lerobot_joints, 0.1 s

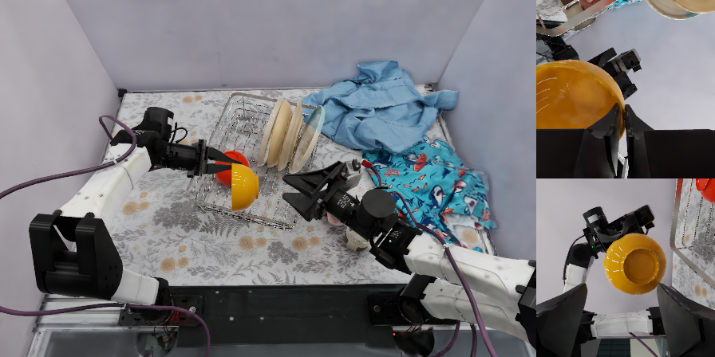R joints 48 61 21 40 0 91, 217 -12 241, 67 74 0, -1 0 -100, 74. L joints -6 85 66 -48 60 -83, 275 111 240, 11 -88 -46, 86 -15 48, 5. Camera -128 22 849, 52 2 -86, 0 -100 -2
{"right_j1.pos": 47.6, "right_j2.pos": 60.8, "right_j3.pos": 20.9, "right_j4.pos": 39.9, "right_j5.pos": -0.4, "right_j6.pos": 91.0, "right_grip.pos": 80, "left_j1.pos": -6.5, "left_j2.pos": 85.1, "left_j3.pos": 65.9, "left_j4.pos": -48.0, "left_j5.pos": 60.0, "left_j6.pos": -83.4, "left_grip.pos": 5}

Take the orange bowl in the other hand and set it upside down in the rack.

{"right_j1.pos": 47.6, "right_j2.pos": 60.8, "right_j3.pos": 20.9, "right_j4.pos": 39.9, "right_j5.pos": -0.4, "right_j6.pos": 91.0, "right_grip.pos": 80, "left_j1.pos": -8.8, "left_j2.pos": 83.0, "left_j3.pos": 65.1, "left_j4.pos": -43.8, "left_j5.pos": 64.2, "left_j6.pos": -89.5, "left_grip.pos": 0}
